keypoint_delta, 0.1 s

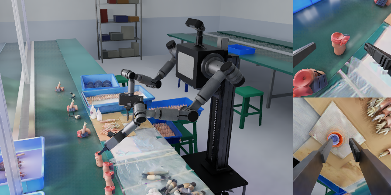R -110 810 1781, -4 100 -2, -94 -3 34, 33. L -218 778 1336, -63 71 31, 43 -1 90, 92. Camera 869, 0 34 94, 100 0 0

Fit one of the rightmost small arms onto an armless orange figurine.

R483500516476499486495497503 L500500500
